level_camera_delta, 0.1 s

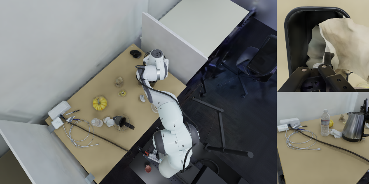R 102 1044 465, 0 100 2, -14 2 -99, 56. Camera 1300, -1 95 30, 100 1 0

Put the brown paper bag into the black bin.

R485511534498497500460
